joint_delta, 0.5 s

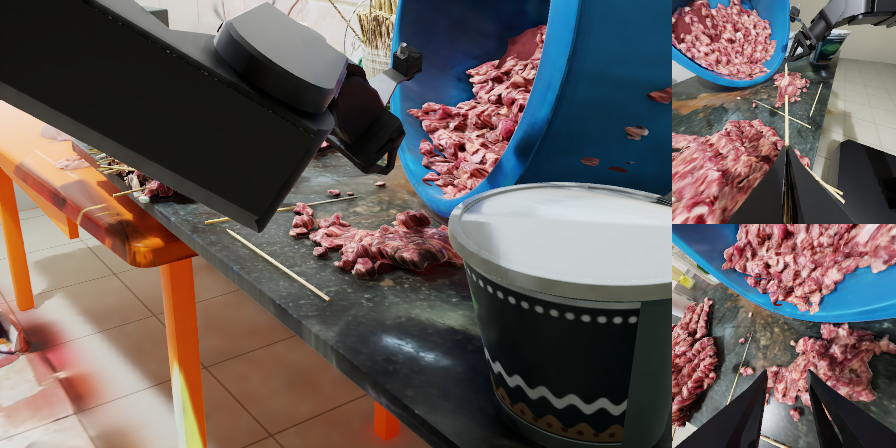R joints -55 21 69 -78 -83 -39 29, 600 -58 120, 63 34 -70, 13 -93 -33, 42. L joints 27 -46 -22 65 37 -69 -6, 466 285 136, 39 -85 -35, -91 -42 0, 3. Camera 69 -748 389, 52 76 -38, 82 -57 0

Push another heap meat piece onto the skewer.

R474466564595561497495501 L500500500500500500500497
